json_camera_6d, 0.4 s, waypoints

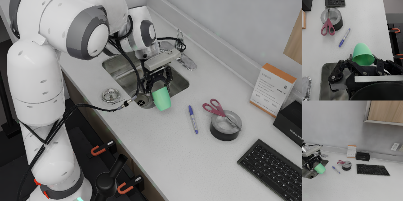R 34 -19 1182, 26 88 40, -82 42 -39, 73. Camera 968, -1 -66 -75
{"arm": {"position": [0.034, -0.019, 1.182], "rotation": [0.507, 0.234, -0.829, -0.823, 0.418, -0.386], "gripper": 0.073}}

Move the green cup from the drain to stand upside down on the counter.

{"arm": {"position": [0.050, 0.032, 1.159], "rotation": [0.333, -0.117, -0.936, -0.842, 0.409, -0.351], "gripper": 0.040}}
